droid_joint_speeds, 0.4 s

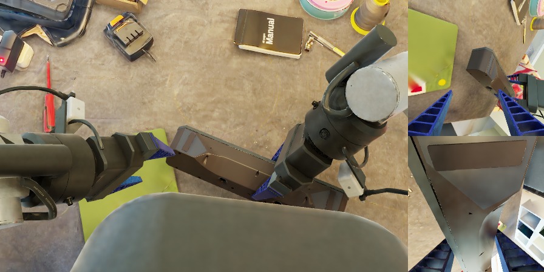R joints -43 -41 38 -89 -84 88 62, 284 -84 94, -35 40 -85, -84 27 47, 57. L joints -32 76 -52 -138 50 43 -19, 281 92 156, 31 -51 -80, 47 -65 60, 76. Camera 113 -5 902, 29 3 -96, 11 -99 0

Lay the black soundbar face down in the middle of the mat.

[0.19, 0.07, -0.11, -0.11, -0.01, -0.24, 0.59, 0.84, 0.34, -0.12, 0.08, -0.01, -0.44, -0.26, -0.18, 0.21]
